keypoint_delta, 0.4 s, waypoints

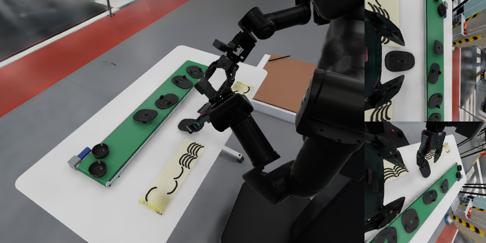R 123 696 876, -55 79 -29, -44 2 90, 96. L 34 749 735, -57 75 35, 52 -1 86, 96. Camera 799, 0 72 70, 100 0 0

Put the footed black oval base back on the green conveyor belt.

R512500495478499514498493514 L501506505494501496502499492
